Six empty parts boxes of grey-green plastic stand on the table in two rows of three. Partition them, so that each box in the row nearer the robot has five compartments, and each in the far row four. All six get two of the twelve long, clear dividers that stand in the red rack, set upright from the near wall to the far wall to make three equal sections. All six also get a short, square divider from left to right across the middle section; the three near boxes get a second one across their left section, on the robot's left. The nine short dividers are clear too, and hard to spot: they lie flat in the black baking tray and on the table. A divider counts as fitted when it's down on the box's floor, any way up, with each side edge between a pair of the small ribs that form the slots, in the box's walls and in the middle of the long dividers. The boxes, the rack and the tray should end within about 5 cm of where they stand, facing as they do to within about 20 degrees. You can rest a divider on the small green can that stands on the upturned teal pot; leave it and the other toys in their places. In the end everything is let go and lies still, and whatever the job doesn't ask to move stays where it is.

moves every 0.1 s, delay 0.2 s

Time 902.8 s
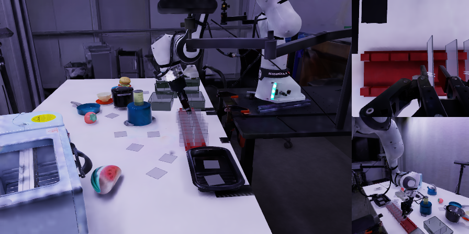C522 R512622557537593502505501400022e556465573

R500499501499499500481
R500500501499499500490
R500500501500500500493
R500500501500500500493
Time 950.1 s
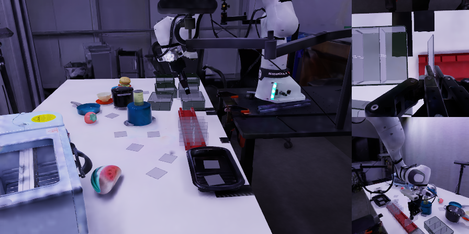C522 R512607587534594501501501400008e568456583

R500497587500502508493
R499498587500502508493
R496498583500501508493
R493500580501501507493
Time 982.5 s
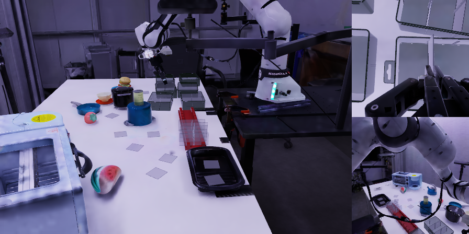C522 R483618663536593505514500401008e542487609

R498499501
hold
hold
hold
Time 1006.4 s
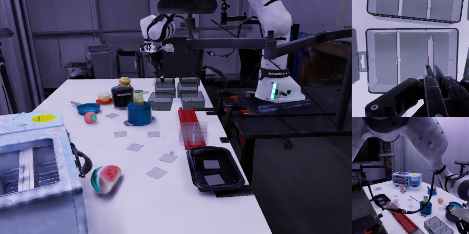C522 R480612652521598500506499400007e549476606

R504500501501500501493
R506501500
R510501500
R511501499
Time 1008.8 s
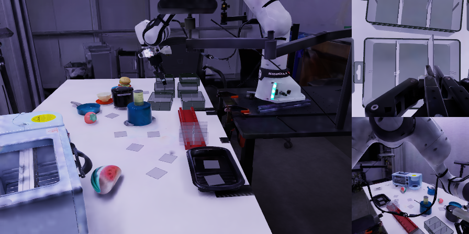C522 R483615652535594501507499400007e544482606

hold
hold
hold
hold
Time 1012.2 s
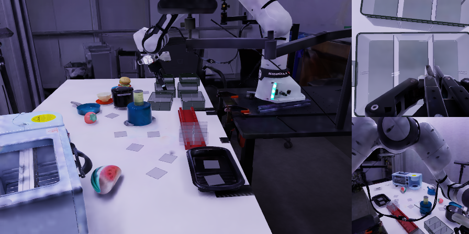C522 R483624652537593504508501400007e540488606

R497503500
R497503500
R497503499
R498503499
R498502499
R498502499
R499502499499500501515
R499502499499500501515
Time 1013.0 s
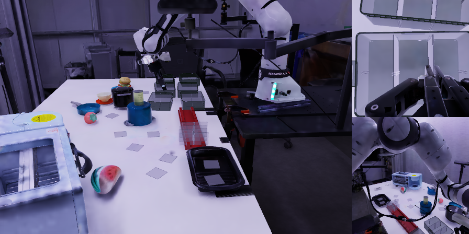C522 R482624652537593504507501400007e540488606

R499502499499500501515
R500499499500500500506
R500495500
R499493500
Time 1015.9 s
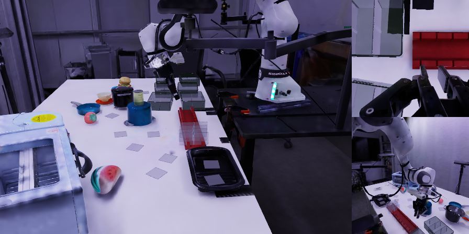C522 R500612577539592503507500400022e556465581

R523500418500501503500
R522500421500502503500
R519501428500502503500
R516501434500502503500
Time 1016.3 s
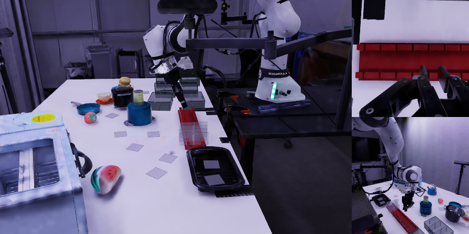C522 R508612550539592503507500400022e558463573

R513502443
R510503449
R506507459
R502512465
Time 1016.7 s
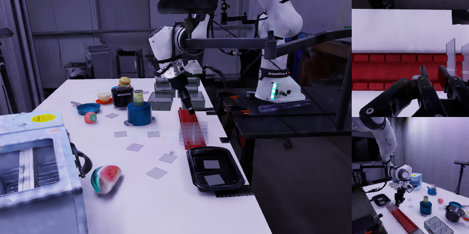C522 R514611529538593503506501400022e560463567

R498513477
R495513486
R494511491
R493510493
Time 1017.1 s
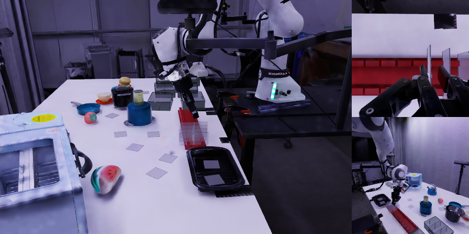C522 R517611521537593504506501400022e560463564

R495508495
R497505497
R498502498
R499500500
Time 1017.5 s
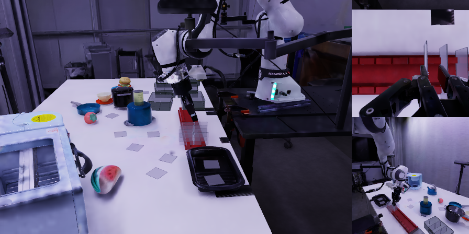C522 R516614519537593502505500400022e559465563

hold
hold
R501499501
R501499501
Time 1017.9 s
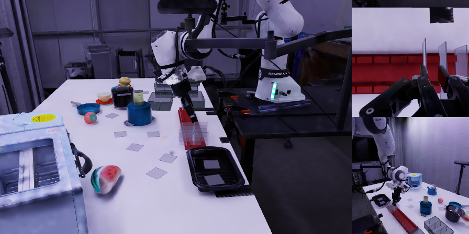C522 R515614519537593502505500400022e558466563

R501499501
R501499501
R501499502
R501499502
R501498501
R501498501
R501498501
R501498501
R501498501
R501498501
R501498501
R501499501
R501499501
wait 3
R499501502
R497501503500500501500
R497501503
R498501502
R499504502
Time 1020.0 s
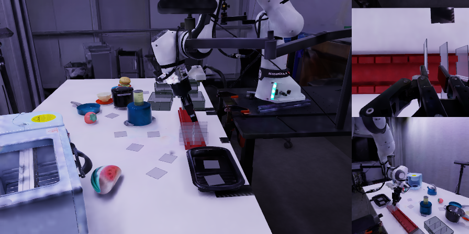C522 R515614519536593502505500400022e558465563

R500507501
R499507501
R499509500500499500500
R498511500
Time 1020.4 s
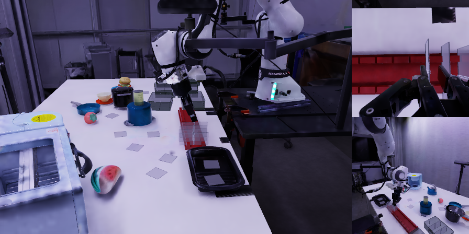C522 R515614520536593502504501400022e558465563

R498512499
R498515499
R498518499
R498518499
R498519499
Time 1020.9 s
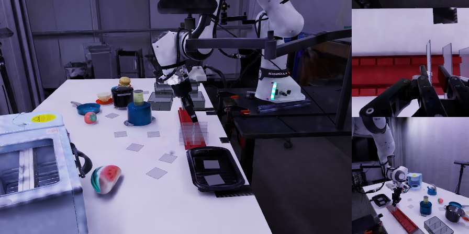C522 R516615520536593502504501400022e558465563

R498519499
R498519500
R498516499
R497513499
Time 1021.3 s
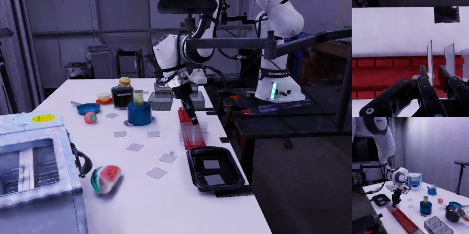C522 R517618521536593502504501400022e557467563

R496511499
R496510499
R496509499
R496509499
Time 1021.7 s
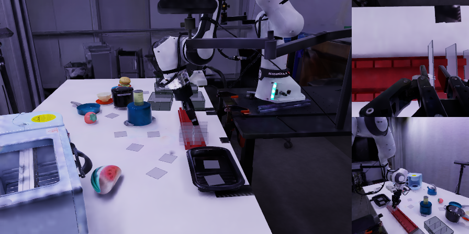C522 R517619521536593502504501400022e556468562

R496507499
R496504499
R496501499
R497499499
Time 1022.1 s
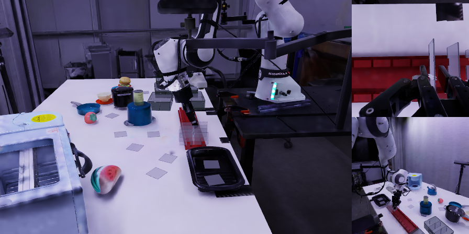C522 R517622521536593502504501400022e555469562

hold
hold
R502499501
R502499501
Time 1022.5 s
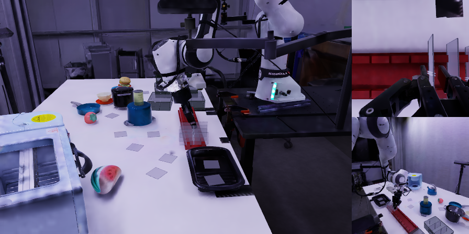C522 R516622520536593502505501400022e554469562

R502499501
R502499501
R502499501
R502499501
R502499501
R502499501
R502499501
R501499501
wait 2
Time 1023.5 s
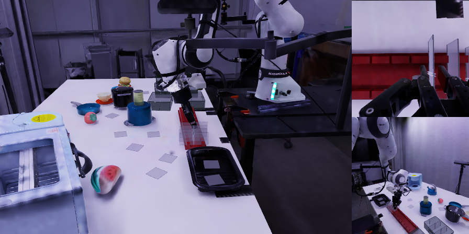C522 R516622520536593503505501400022e554469562

R501499501500500499478
R500499501500500499478
R500499500500500499481
R499499500500500500490
R499499500500500500493
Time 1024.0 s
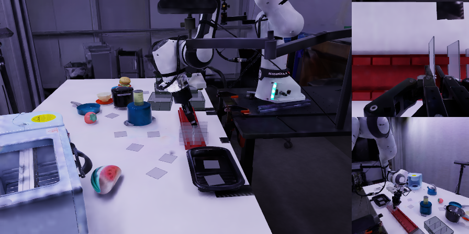C522 R516622521537593503505501400009e554469562

R498499500500500500493
R498499500500500500493
hold
hold
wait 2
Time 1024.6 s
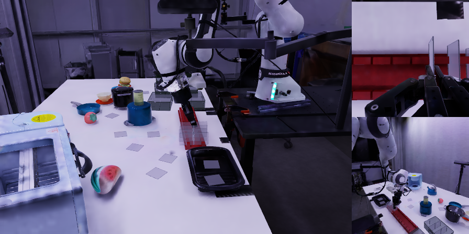C522 R516622521537593503505501400008e554469562

R500495500
R501490500
R501483500
R501476500
R501472511
R502470522
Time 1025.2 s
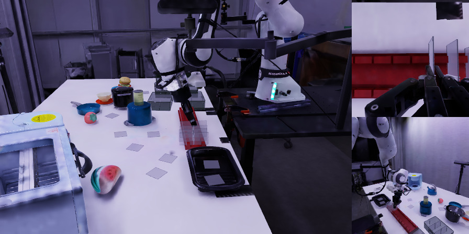C522 R516620521537593503506501400008e555468562

R503475541
R506480557499500502493
R507484573
R508485583
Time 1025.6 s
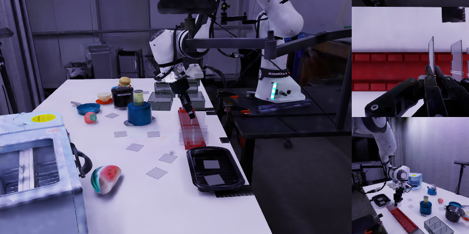C522 R514613527537593503506501400008e559464566

R507485589499499504493
R507485592499499505493
R506487592499499505493
R505489591500499506493
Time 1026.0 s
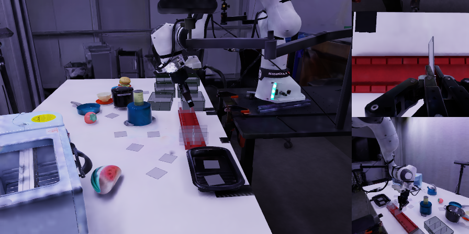C522 R514609552538593503506501400008e564459574

R504492590500499507493
R503494589500498507493
R503496589499498507493
R502497588499498506493
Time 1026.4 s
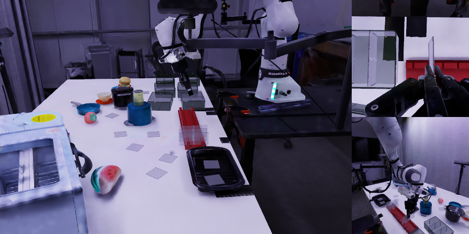C522 R515606581536593503507501400008e569456582

R500498588499498506493
R499499588500498506493
R496499589500498506493
R493501590500498506493
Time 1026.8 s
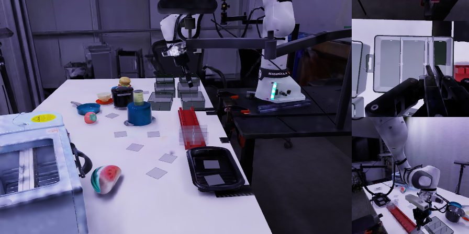C522 R517605610533594502507500400008e572455589

R491504591500498506493
R490507593501498505493
R490510594501498505493
R489511595501498504493
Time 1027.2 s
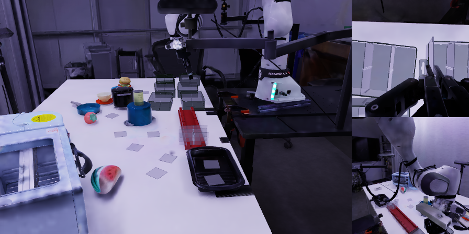C522 R518603637528596502508499400007e572456596

R488511595501498504493
R487512595500498504493
R486512594500498504493
R486512594499499504493
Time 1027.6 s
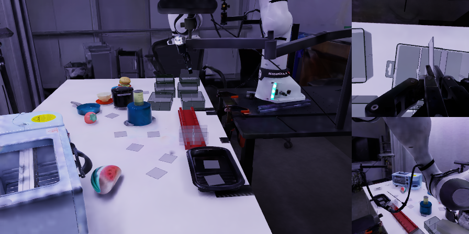C522 R519602666525597503510501400007e568460606

R487511589499499503493
R487511584
R486512575
R484512568498499502493
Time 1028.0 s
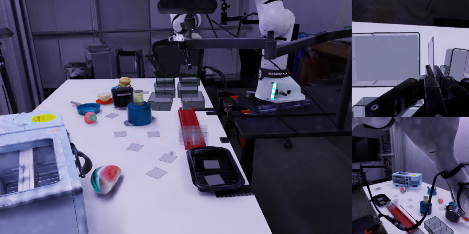C522 R519603694523597504511502401007e564468617

R483518556498499503493
R483524547498500503493
R484530530499500503493
R484534516499500503493
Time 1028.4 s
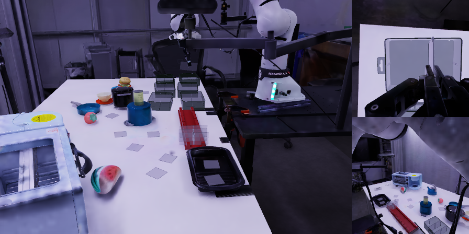C522 R520603714523597504512501401007e561477626

R484528506499500503493
R484520502499500503493
R484512502499500504493
R485508502499500504493
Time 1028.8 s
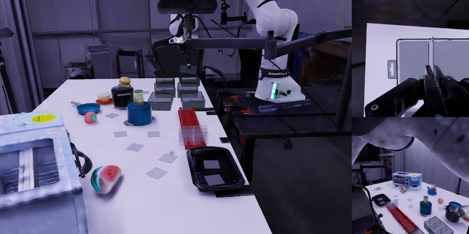C522 R520610719523597503512500401007e559484631

R487507501499500504493
R488507500499500504493
R491507500
R494506501
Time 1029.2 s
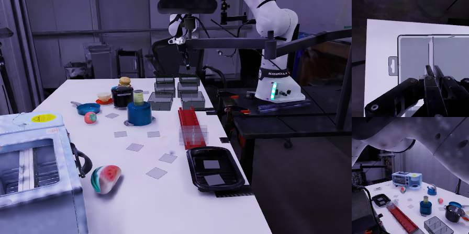C522 R518611720522597503512500401008e558486632

R496504502
R497502502
hold
hold
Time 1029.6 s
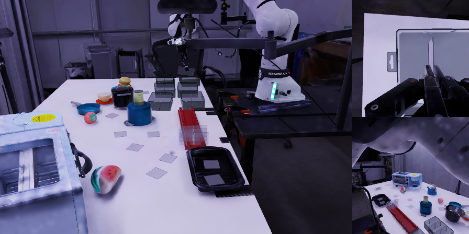C522 R516612720520598502512500401008e558487633

hold
hold
hold
R504500499501501500493
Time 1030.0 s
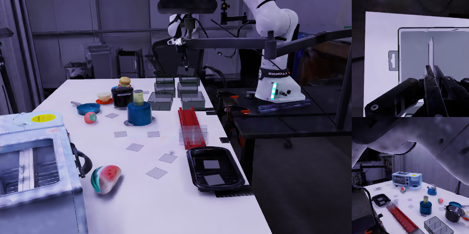C522 R516613720520598503512500401008e558487633

R507500500
R510501500502501500493
R513502499
R513501498
R514500497502501498493
R514498497
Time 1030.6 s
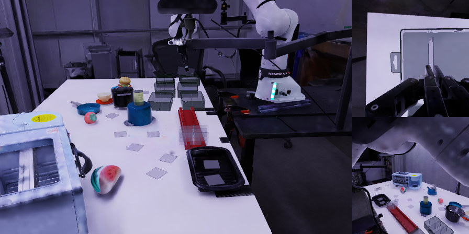C522 R516613721519598504512501401008e558487633

R515498497502500497493
R514497497502500495493
R513497498502500492493
R510498499503500490493
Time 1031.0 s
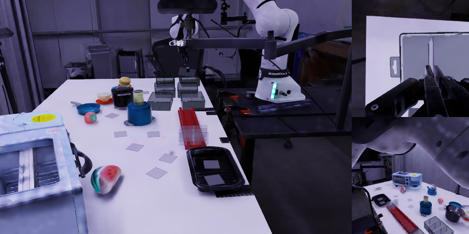C522 R518615721519598504511502401008e559487633

R509499499503500487493
R506501499503501486493
R504502500503501485493
R504505501503502487493
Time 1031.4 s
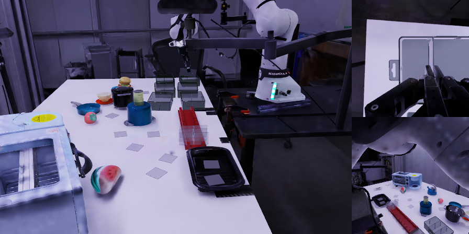C522 R519615721523597505513502401007e558488632

R504508501503502489493
R506508501502502491493
R507508501502502493493
R507507501502502494493
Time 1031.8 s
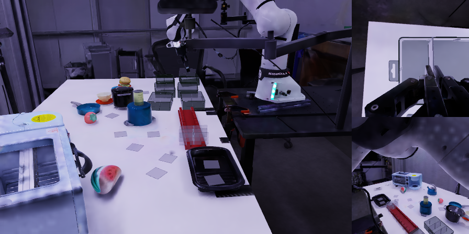C522 R518614721530595506513502401007e555490632

R508506501502502494493
R507505501502502494493
R507505500502502494493
R507504500502502494493
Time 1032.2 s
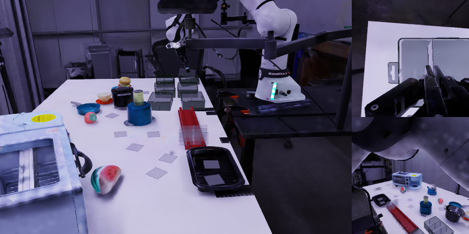C522 R518615721531595505513501401007e554491632

R507504500503502494493
R507505501502503494493
R505505501501503495493
R505505501501503495493
R505504501501502496493
R505504501501502496493
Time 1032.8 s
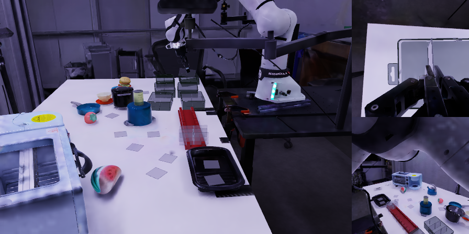C522 R519615721533594505511501401007e554492632

R505504501501502497493
R505504501502502497493
R504504501502502497493
R504504501502501497493
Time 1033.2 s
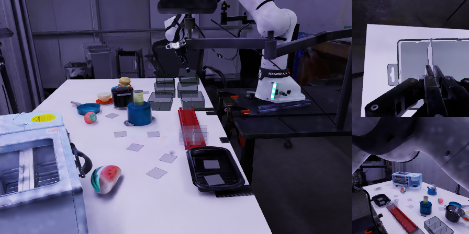C522 R519615721533594505511501401007e554492632

R504504501501501497493
R505506502501502497493
R505508502502503497493
R505507502502503497493
R505507502501503497493
R504506502501502497493
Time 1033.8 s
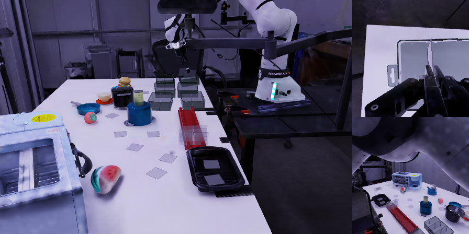C522 R519616721534594505510501401007e554493632

R503504501501502498493
R503503501501502498493
R503503501
R503503501
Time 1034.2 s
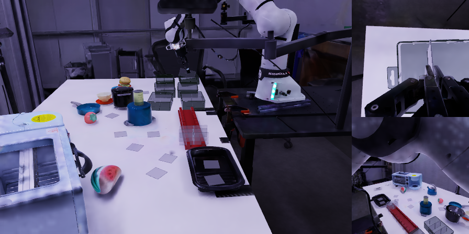C522 R519616721534594504509501400008e553493632

R503503501
R502502501
R501502501
hold
